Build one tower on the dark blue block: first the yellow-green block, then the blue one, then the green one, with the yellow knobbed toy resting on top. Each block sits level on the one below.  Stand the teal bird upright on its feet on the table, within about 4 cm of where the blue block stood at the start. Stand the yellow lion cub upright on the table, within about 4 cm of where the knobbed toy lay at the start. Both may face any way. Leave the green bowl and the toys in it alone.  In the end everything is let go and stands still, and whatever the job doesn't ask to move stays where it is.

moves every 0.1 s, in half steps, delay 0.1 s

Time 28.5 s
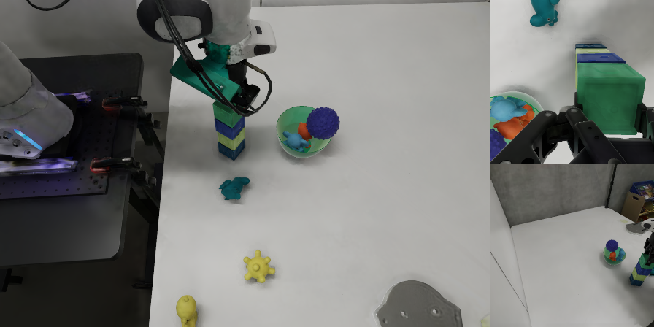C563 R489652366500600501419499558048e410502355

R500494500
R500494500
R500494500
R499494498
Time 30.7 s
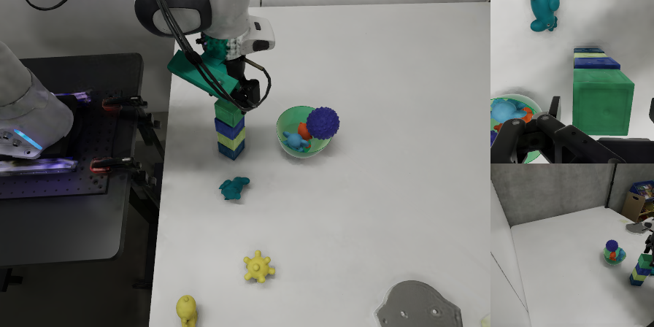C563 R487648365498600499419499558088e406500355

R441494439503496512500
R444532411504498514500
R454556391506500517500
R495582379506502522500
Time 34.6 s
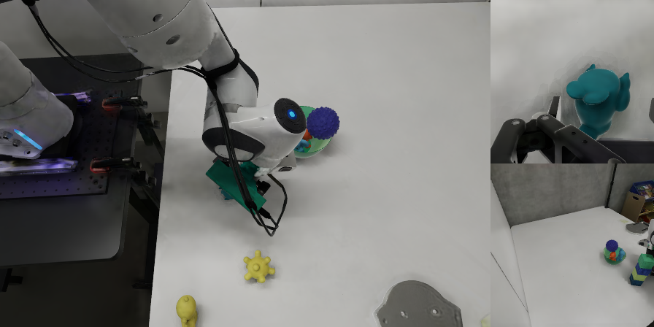C563 R488694333467594504425472560088e442535336

R505508497
R505508497497500497460
R505510496497500497460
R503508497497500497460
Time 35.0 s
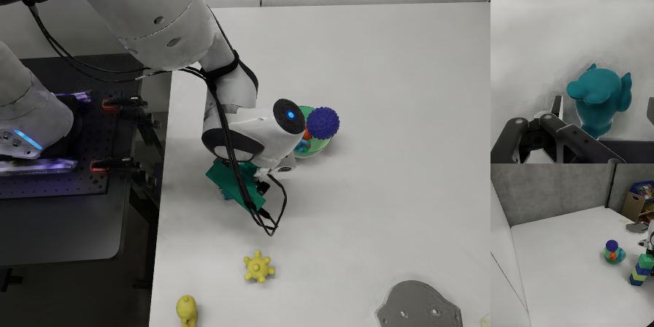C563 R488694333468595503425472560074e443535336

R501508497497500499460
R498508501497502499460
R498506501498502501460
R499504503500502500460
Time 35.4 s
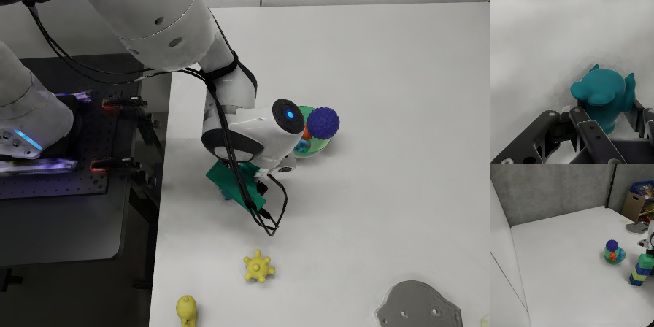C563 R489695333468595502425473560042e443535337

R498506501500502500460
R500504500500502500460
R501504502500502500460
R501504502
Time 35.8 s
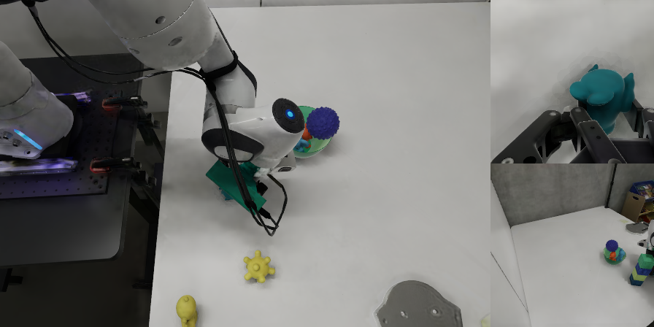C563 R489695333468595502425473560042e442535337

R501504502
R501504502
R501504502
R501504502
R493494508
R486482513503500503490
R486454513502506504490
R486428513502510504490
R486378513502518504490
R485338516502524504490
R481300522503534503490
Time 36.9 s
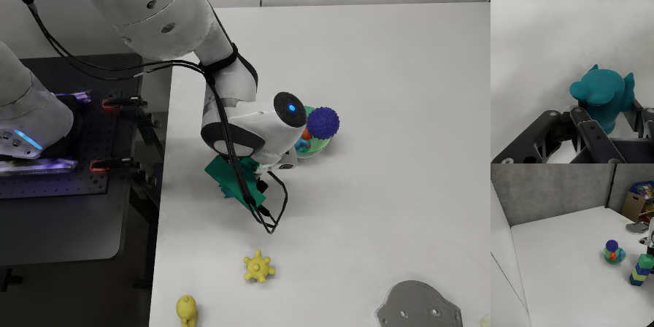C563 R489686333468595502428474565042e438528338

R477278526505540502490
R467272539505546502490
R462274551505550502490
R453288575505554502490
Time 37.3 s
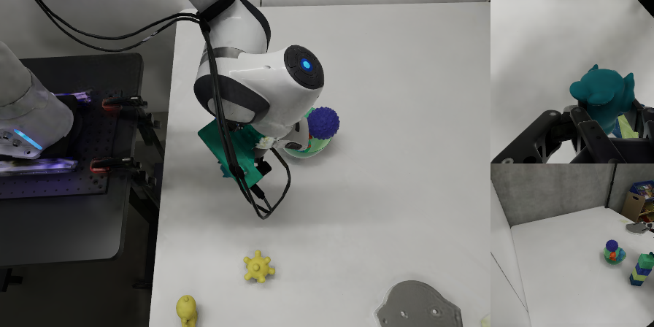C563 R490656335470595509444475579042e424513343

R447304595505556502490
R443350621504558498490
R443392639503558497490
R433454661501560497490
